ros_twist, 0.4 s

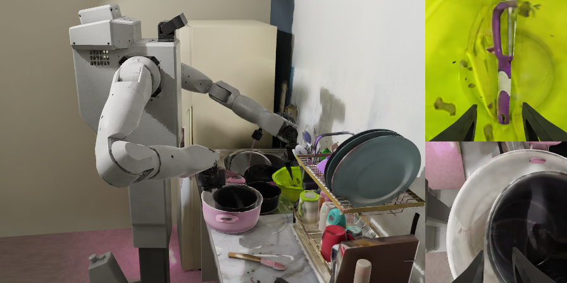R 283 -155 156, 12 57 -82, 99 -5 11, 27. L 664 150 73, 18 -16 -97, -98 -4 -18, 44. Base. Head 0 62. Camera 305 -1658 906, -2 94 -34, 100 2 0

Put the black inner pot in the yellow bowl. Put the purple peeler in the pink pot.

right_twist: {linear: {x: -0.006, y: 0.019, z: -0.049}, angular: {x: 0.01, y: 0.01, z: 0.00}}
right_gripper: {position: 0.028}
left_twist: {linear: {x: -0.005, y: -0.011, z: -0.077}, angular: {x: -0.01, y: 0.03, z: -0.01}}
left_gripper: {position: 0.046}
cmd_vel: {linear: {x: 0.000, y: 0.000}, angular: {z: 0.000}}
head: {pan: 0.00, tilt: 0.00}
